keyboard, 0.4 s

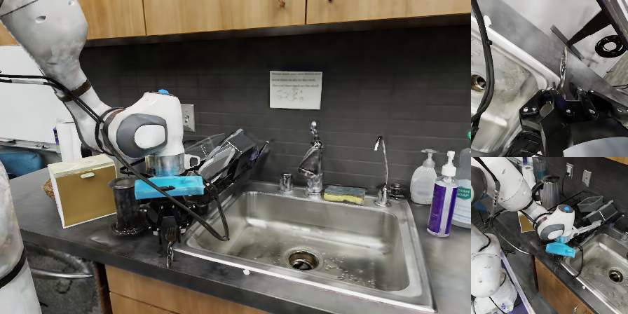R -169 402 652, -2 100 -5, -98 -3 -18, 40. Camera 422, -1 29 96, 100 2 0

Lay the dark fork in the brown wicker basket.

> x1
